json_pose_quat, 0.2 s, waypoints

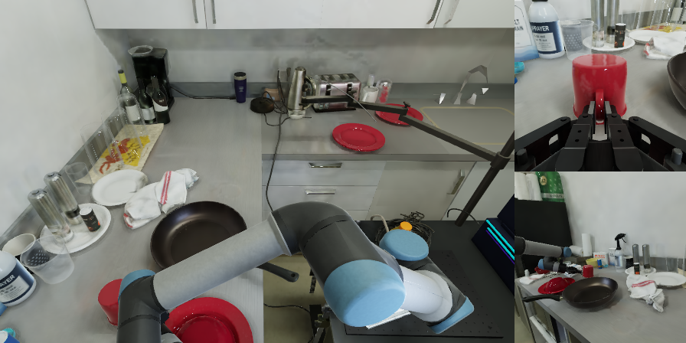R 727 188 72, 71 -60 -36, -64 -77 0, 9. Camera 408 510 801, 2 -78 -62, -100 -2 0
{"arm": {"position": [0.727, 0.188, 0.072], "rotation": [0.193, 0.775, -0.282, 0.531], "gripper": 0.009}}

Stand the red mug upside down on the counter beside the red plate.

{"arm": {"position": [0.725, 0.188, 0.053], "rotation": [0.191, 0.775, -0.284, 0.531], "gripper": 0.000}}
